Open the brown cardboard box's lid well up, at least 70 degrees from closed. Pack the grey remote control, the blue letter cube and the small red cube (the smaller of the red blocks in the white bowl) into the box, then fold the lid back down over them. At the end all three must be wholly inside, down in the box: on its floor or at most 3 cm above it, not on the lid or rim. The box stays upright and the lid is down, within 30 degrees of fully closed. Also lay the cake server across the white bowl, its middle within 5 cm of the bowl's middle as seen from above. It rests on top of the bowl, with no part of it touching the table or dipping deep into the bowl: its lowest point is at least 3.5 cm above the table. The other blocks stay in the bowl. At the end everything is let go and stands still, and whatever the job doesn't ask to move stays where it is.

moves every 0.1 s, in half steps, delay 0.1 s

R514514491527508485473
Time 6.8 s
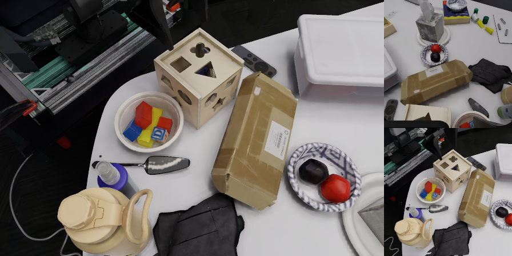C563 R500575328558564450434501425073

R527528481553516470473
R541542474578522458485
R551552476590524450506
R559552489595520444500
R562540495595520440500
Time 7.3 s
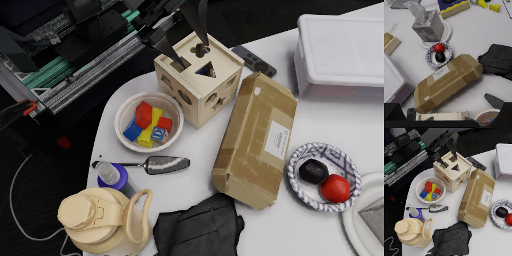C563 R504581321564567463428537441046

R562538493593520440500
R558546495593520442500
R550560496590518448500
R544566494584518452500
R537570490572514459500
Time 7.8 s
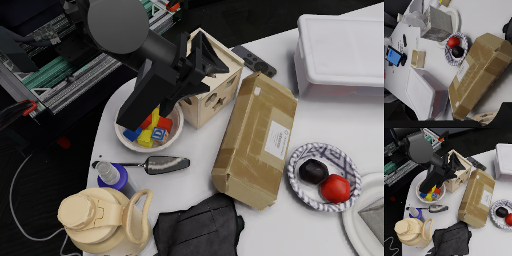C563 R513590317581556485442580484045

R531574487560512465500
R519588487539508474500
R506602490525506481500
R500610492515502489500
R496614490508502492500
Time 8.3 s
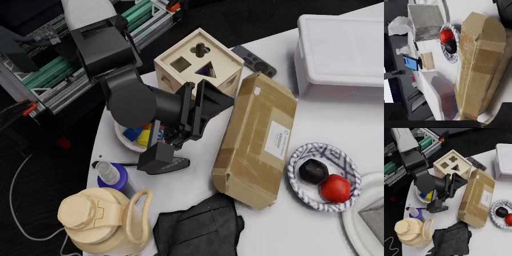C563 R517608314589546494455588513045

R498602494504500494500
R500592498
R500558504
R498532506
R496516510
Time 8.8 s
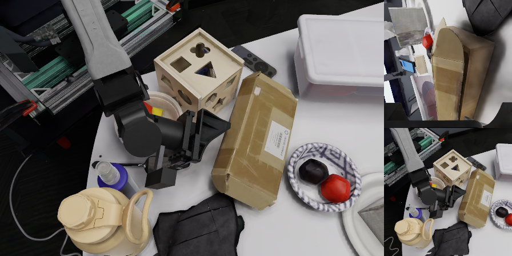C563 R518624312590544493457589514045

R493516512
R493518516508500500500
R491520516510500500500
R491520516510500502500
R494516510508500502500
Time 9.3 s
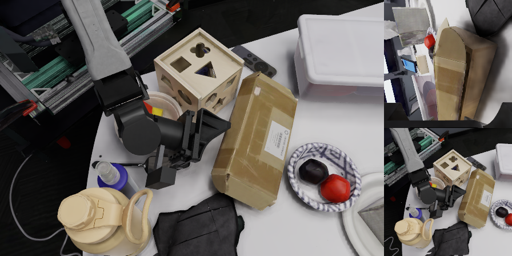C563 R518624312590543493459590513045

R496510504
R498506502
R498504502
R498504502
R498504502
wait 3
R515498489500498500508
R531496475500498500508
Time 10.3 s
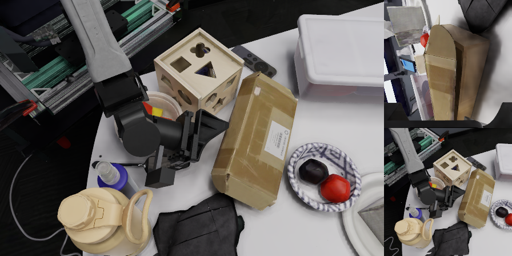C563 R518626313590543494458589515047

R541498472500498500505
R545504472
R539504484
R531500489
R523482487494502500500
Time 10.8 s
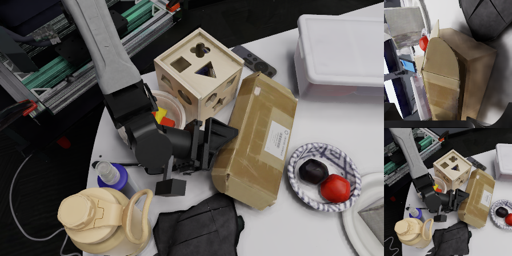C563 R522628310590543496458589517052

R519470485492502498500
R517458485490502492500
R513444487487502485500
R515432487485502479496
R515422489481500475500
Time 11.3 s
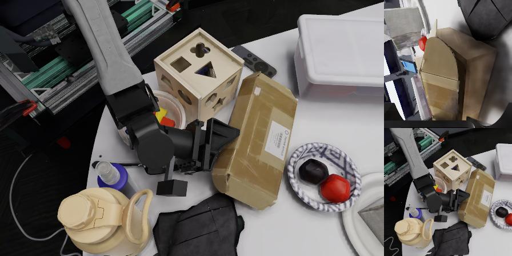C563 R523627310591542496459589519052

R514420491481500475495
R514420491479498475500
R512430491481498481500
R510438490483498485500
R510444490485498487500
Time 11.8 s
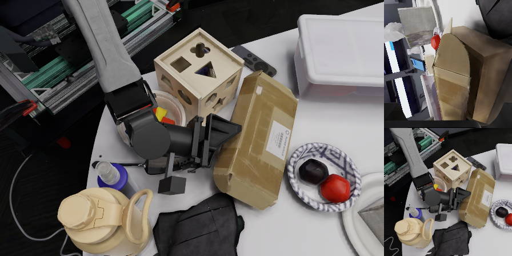C563 R524623310594535495467593517047

R508446492484500489500
R508448492484500489500
R508450492484500489500
R508456492486498491500
R506472494490498494500
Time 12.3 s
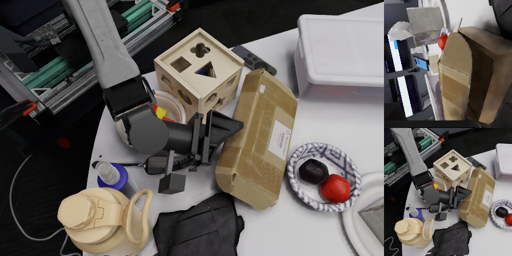C563 R524618309595531493470594513047

R504490496
R504498496
R502500496
R502502496
R502502496
R502502496
hold
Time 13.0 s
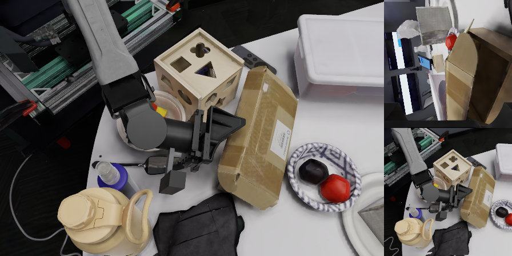C563 R525615309596529493472595510047

hold
R500506500
R500506502
R500506502
R500506502
R498506500
R498506500
R498506500
R500506502
R500506502
R500506502
R498506502
R498506500
R500506502
R500506502
R500504502
hold
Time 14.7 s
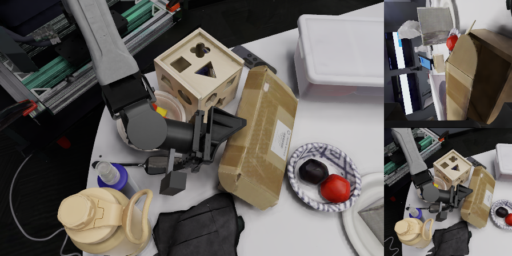C563 R525615308596529493472596510047

hold
hold
hold
hold
hold
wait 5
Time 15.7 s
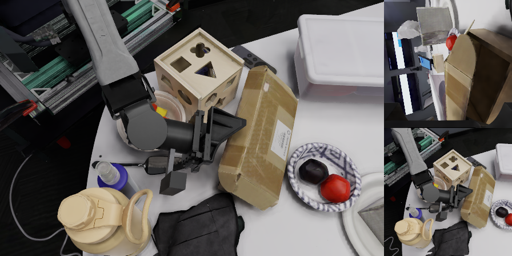C563 R525615308596529493472595510047

hold
hold
hold
hold
hold
